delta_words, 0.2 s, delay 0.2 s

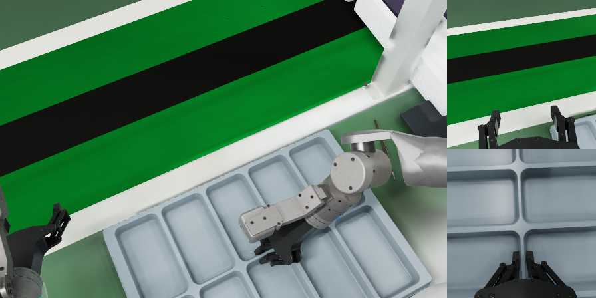R 69 835 229, -51 82 -26, -44 1 90, 10. L -284 678 242, -22 55 81, 96 -4 29, 72. Camera 873, 0 88 47, 100 0 0

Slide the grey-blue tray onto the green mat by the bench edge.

R right 3 down 4 near 11 tipaway 0 close 10
